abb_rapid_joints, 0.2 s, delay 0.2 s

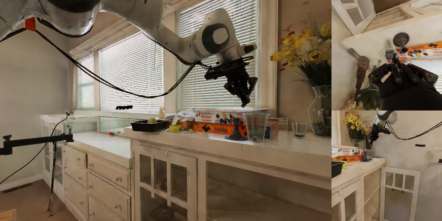R joints -9 37 1 -67 -2 135 -3, 852 -134 166, 49 -8 -87, 9 100 -5, 13. Camera 199 -448 152, 62 79 -4, 79 -62 -1
MoveAbsJ [-9.4,37.0,0.9,-66.7,-2.1,135.2,-2.6], vmax, fine, tool0;
g_MoveTo 13.2;

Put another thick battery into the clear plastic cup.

MoveAbsJ [-10.7,42.8,0.8,-58.1,-1.0,132.8,-2.2], vmax, fine, tool0;
g_MoveTo 0.0;
